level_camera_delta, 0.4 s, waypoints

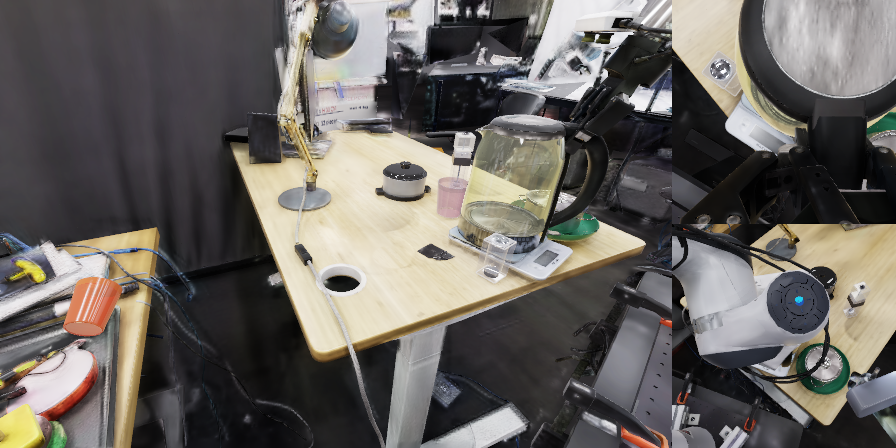R 406 164 566, -37 92 13, 32 0 95, 35. Camera 388, -1 49 87, 100 1 0

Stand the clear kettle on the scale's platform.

R501501502500501500515
